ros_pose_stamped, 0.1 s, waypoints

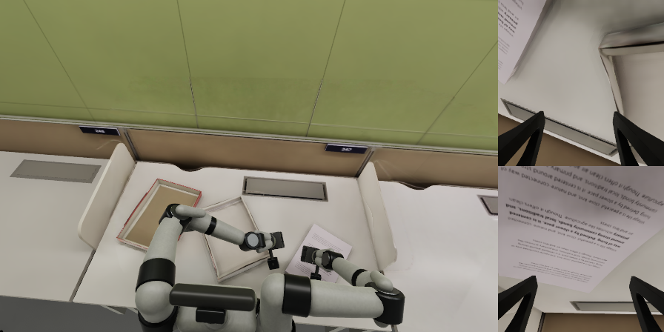R 310 -368 103, 36 -12 -92, 19 98 -5, 90. L 345 -169 136, 33 -25 -91, -15 94 -31, 66. Camera -113 -68 1244, 63 3 -78, 8 -100 2
right_pose: {position: {x: 0.3100, y: -0.3682, z: 0.1027}, orientation: {x: 0.089, y: 0.977, z: -0.043, w: 0.191}}
right_gripper: {position: 0.0896}
left_pose: {position: {x: 0.3449, y: -0.1686, z: 0.1358}, orientation: {x: -0.101, y: 0.972, z: -0.142, w: 0.157}}
left_gripper: {position: 0.0656}

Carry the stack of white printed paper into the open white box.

right_pose: {position: {x: 0.2983, y: -0.4216, z: 0.1081}, orientation: {x: 0.148, y: 0.966, z: 0.009, w: 0.212}}
right_gripper: {position: 0.0890}
left_pose: {position: {x: 0.3477, y: -0.2065, z: 0.1186}, orientation: {x: -0.019, y: 0.974, z: -0.149, w: 0.171}}
left_gripper: {position: 0.0667}
